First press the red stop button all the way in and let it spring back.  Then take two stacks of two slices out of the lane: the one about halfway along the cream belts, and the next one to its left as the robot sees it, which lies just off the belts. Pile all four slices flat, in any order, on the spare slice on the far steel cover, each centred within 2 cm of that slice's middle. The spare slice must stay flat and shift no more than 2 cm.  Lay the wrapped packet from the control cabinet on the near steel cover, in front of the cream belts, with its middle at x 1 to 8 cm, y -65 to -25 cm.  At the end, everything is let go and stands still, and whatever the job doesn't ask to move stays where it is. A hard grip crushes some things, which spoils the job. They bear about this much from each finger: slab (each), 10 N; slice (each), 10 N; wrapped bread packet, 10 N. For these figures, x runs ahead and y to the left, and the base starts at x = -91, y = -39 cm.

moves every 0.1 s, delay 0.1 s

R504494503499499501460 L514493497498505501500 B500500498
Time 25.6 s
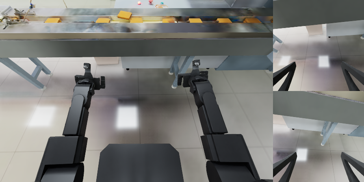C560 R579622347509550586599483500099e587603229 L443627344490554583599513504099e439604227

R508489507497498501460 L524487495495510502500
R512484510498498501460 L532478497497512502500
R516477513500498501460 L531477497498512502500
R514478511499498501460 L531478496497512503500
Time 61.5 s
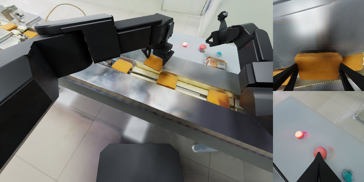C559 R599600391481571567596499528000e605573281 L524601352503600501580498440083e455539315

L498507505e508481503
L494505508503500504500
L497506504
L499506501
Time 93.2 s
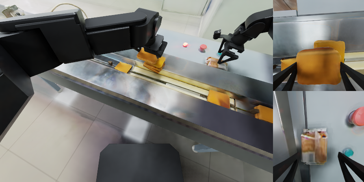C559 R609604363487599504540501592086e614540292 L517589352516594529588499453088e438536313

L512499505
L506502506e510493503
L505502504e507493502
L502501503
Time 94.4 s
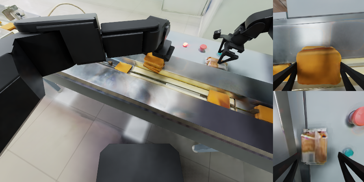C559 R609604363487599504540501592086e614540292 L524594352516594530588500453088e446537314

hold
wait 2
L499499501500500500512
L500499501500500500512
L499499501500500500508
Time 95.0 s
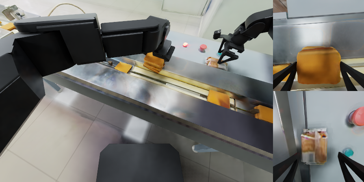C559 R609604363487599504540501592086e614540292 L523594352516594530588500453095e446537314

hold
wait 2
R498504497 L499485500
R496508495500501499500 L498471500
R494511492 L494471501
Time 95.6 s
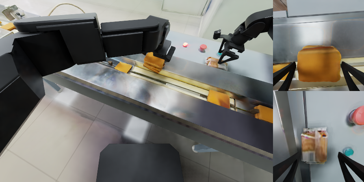C559 R609605362489599504540501592086e614540292 L523592352515595529589501453099e445537314

R495512490 L491478500501502498500
R499504495 L475493498
Re505495497 L466497499500502499500
R500497500e505492499 L463498498
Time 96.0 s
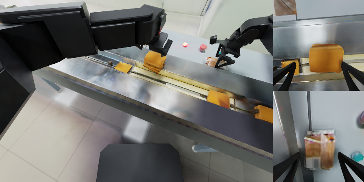C559 R607609360487599504541502591086e615545289 L516587354515594530588501453099e440532314

R505498498 L479497496
R502496500 L482496495
R501497501 L478497495499504498500
L465498496499503498500
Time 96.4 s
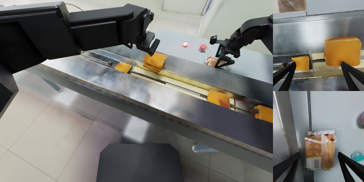C559 R607609359488599504540501592086e616544289 L505587354515594531587502451099e429532311

R502499500 L471499499
R502499500 L478500496
L479501493499504498500
Re502492501 L471501494499502498500
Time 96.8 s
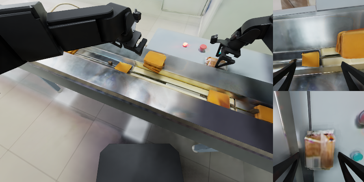C559 R608608360488599504540501591086e617543289 L494587355516594530586501449099e418531307

Re502491501 L471505498
R501499499 L485508496499501499500
L496521494
R497500500 L499530495
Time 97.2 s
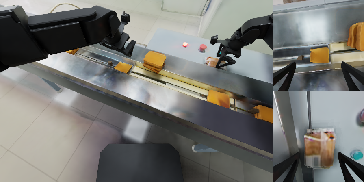C559 R608608359490599504540501592086e617542289 L484589356517594531586501449099e410532303

R497500500 L499526495
L497523498
L498519500
Re501492502 L498522498
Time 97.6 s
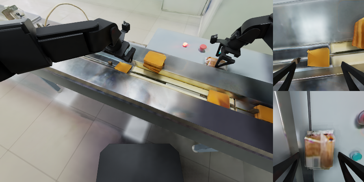C559 R607608360488599504540501592086e617541289 L483598355518594530586500449099e410536302

Re501491502 L500520497
R504499500 L502515498
R501498502 L502512498
L501511498
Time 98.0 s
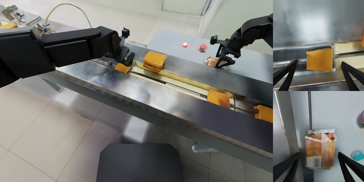C559 R608609359489599504540501592086e617540289 L483603355518594530586500449099e411540302

L501511498
L502511498e502510498
L502511497e502511498
L503508497
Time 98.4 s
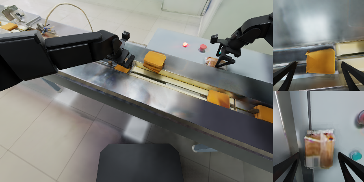C559 R608608360488599504540501592086e617539289 L482607355517594530586501449099e411541302

L503501500
L503498501
L503498501
L503498501
L503498501
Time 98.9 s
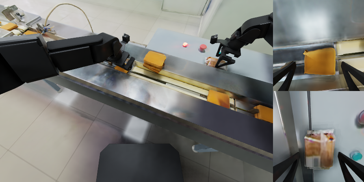C559 R608608360489599504540501592086e617539290 L482609355517594529586500449099e411543301

L502499500
hold
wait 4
R499504500500501500500 L501504500
R499508500 L501507500
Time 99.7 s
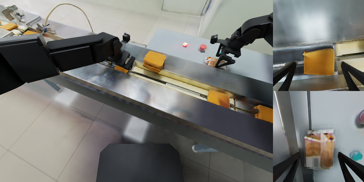C559 R608608360488599505540501591086e617539290 L483609355517594529586500449099e412543301

R500511498 L500508500500499500500
R503509498 L499505500
R499509498498501499500 L499505500
R497510499 L500506501500499500500
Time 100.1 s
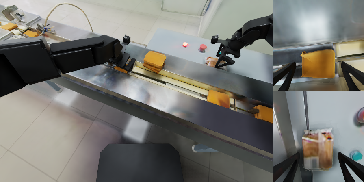C559 R609609360488599506542500591086e617539290 L483611355518594529586500449099e412545301

R495512499 L500508500
R497513498 L500507500500498501500
R498510497 L499504500
R499508497 L500502499
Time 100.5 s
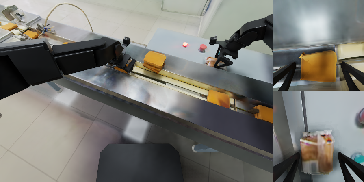C559 R608611361487599506543500590086e616540291 L484613355517594530587500451099e413546301

R498506497 L499502499
R498506497 L499502499
R497505498 L499502499
R497505498
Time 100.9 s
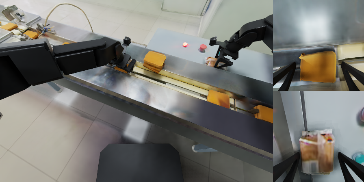C559 R609612361488599505543501590086e616540291 L484613355517594530587500451099e413546301

R498504498
R498503499
hold
hold
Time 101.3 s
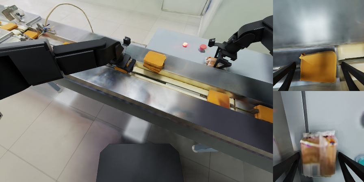C559 R608613360488599504543501590086e615540291 L484613355517594530587500451099e413546301

hold
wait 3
L500500500500500500472
L500500501500500500472
L500499501500500500485
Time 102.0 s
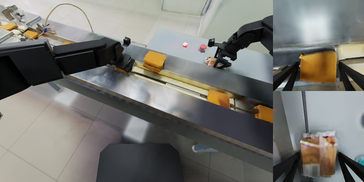C559 R608613360488599504542501591086e615540291 L484613355517594530587500451080e413546301

L500499500
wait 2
L501492503
L502485506500499499500
L502465505
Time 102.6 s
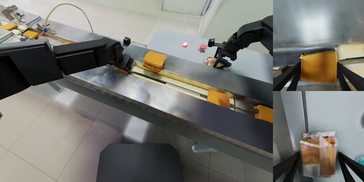C559 R608613360488599504542501591086e615540291 L483613355516594530587500451074e413545302

L503447505
L507430506503501498500
L505430503503501498500
L505449501503501498500e493480500
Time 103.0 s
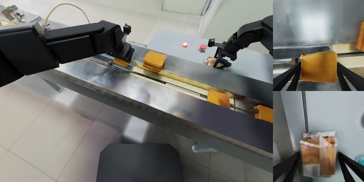C559 R608613360488599504542501591086e615540291 L484597356514595528588501453074e413538304

L507464500502502497500e497488501
L517478498502502498500
L524485497
L538487496502502498500
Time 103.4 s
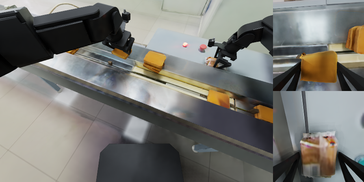C559 R608613360488599504542501591086e615540291 L486587356515595529589500454074e413534305

L543490495501502498500
L541492496
L538493499e532491514
L536493501e533490513
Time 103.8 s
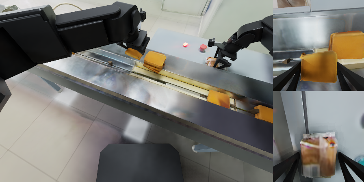C559 R608613360488599504542501591086e615540291 L502586354517594529588498453074e425534310

L535493500
L534495499
L529497500
L524496502
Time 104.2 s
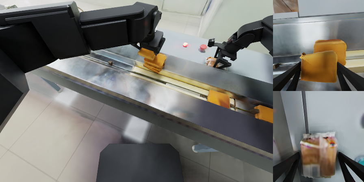C559 R608613360488599504542501591086e615540291 L516585352517594528588498452074e437533313

L515495503
L509499503
L507502504e510495502
L506503503e509494502
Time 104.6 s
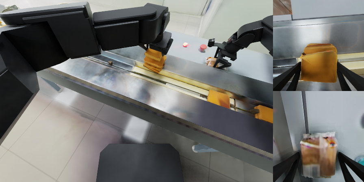C559 R608613360488599504542501591086e615540291 L522586352517594529588498453074e443533315

L503503501
L501501503
L500503502
L500505501
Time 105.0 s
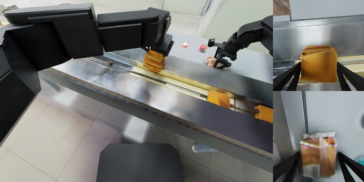C559 R608613360488599504542501591086e615540291 L523588353517594530588499453074e445533315

L501505500
L501507499
L501505498
L501501499
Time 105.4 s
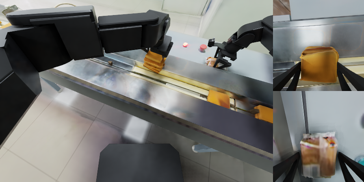C559 R608613360488599504542501591086e615540291 L523590353517594530588499453074e445534315

hold
hold
R500499500500500500478 L501499500500500500526
R501499500500500499478 L501499500500500500526
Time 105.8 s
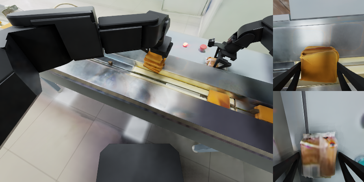C559 R608613360488599504542501591080e615540291 L523590353516594530588499453079e445534315

R500499500501500500488 L501499500500500500516
hold
hold
hold
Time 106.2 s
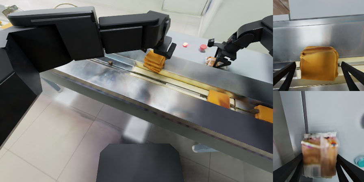C559 R608613360489599504542501591065e615541291 L523590353517594530588499453099e445534315

hold
L500485500
L500470500
R502500499 L502470501
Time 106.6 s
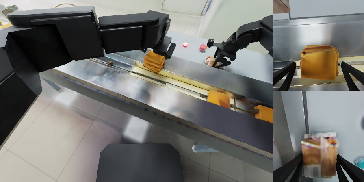C559 R607614360489599505542501591065e615541291 L522589353515595529589500454099e445533315

R503485500499501499500 L501477500502502499500
R503470500 L498486497
R503461504501500499500 L496485498
R502470506 L497486499
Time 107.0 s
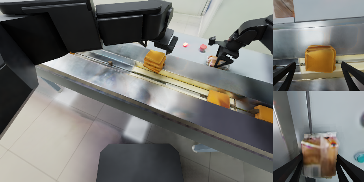C559 R608609359490599501543503590066e617540290 L522583353514594529588501453099e445529315

R500468508 L491486501
R500464504501499499500 L486488501
R503457505502499497500e507470500 L482487503e480486497
R503470505502500498500e505471501 L488488502e486486498
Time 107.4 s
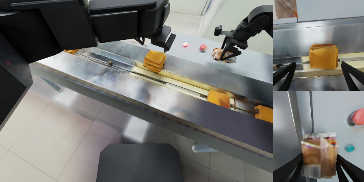C559 R607596360489599502543503590066e619536289 L519581354515595529588500453099e442527315

R504477501500499495500 L480487504
R498478500 L471491502
R496477501 L465490505
R493476502502499498500e503476499 L466487506
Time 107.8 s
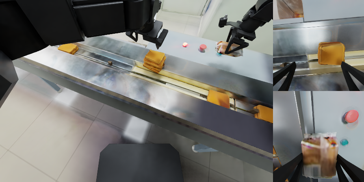C559 R607588360492600501543503590066e620528289 L510578356516594529588500453099e434523314

R489481499e503475499 L469486504
R491485496500498496500 L471487503
R480491494 L482488503
R469493492500498498500 L497490498
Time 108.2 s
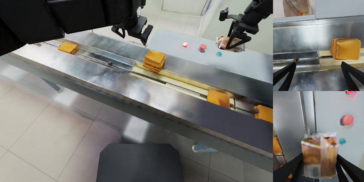C559 R603582359494600502545501590066e622521288 L497576359514594529589501454099e424521311

R473494492500496499500e500485500 L504492496
R471496492500496499500e498482502 L504492496
R475494491500499496500 L504493497e499490500
R464494489 L504493497e499489500
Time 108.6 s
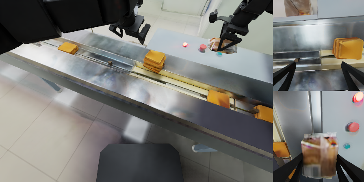C559 R592582356496600501544501590066e622518288 L497575359515594529589500454099e423521310

R473496493500497500500 L499494500
R474497491500497499500e494483505 L499502497
R469498490e492480506 L500503498
R463494485500495497500 L500502499
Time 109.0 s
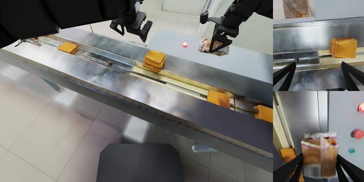C559 R582582353496600500546502589066e621516288 L498573359516594530588500452099e423518310

R472496490500496499500
R470496490500496499500
R467496487e490483508
R459496482501495500500e487480509
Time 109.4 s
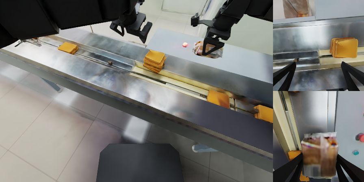C559 R572581348497600499546502589066e620513289 L498573359516594530588500452099e423518310

R472494488501494498500
R472496485500496500500
R471496483
R463496476501496500500e488485508
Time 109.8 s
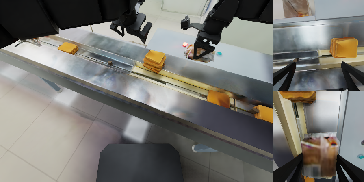C559 R562581342498600500545501589066e618509291 L498574358516594530588500452099e423518310

R472496484501495500500e487482508
R476494483501494498500
R474496480
R466497472500496500500
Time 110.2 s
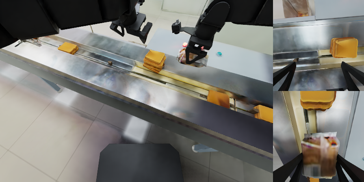C559 R553580335498600501545501589066e615505293 L498574358516594530588500452099e423518310

R473497481500495500500 Le501494500
R475499481500495500500e484487510 Le501494500
R475502480e482487511 L499498502
R470502474501496498500
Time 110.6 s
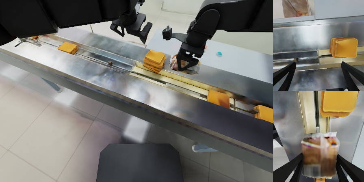C559 R544581327497600500545502590066e611504295 L498574358516594529588500452099e423517310

R468508473501496501500
R470514473501495503500
R474517474501496503500
R475520476501496503500
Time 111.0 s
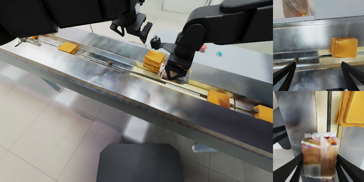C559 R533584318494600502544501590066e606505300 L498574358516594529588500452099e423517310

R475521478502496503500
R478521480502497502500
R484514485501496501500
R488512490501496501500
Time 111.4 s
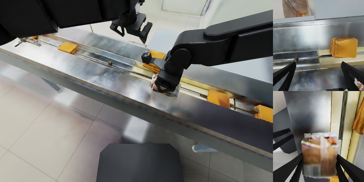C559 R526593311490599503543502590066e601512304 L498574358516594529588500452099e423517310

R490512495502498501500
R491514493
R492509495501497501500
R494507499
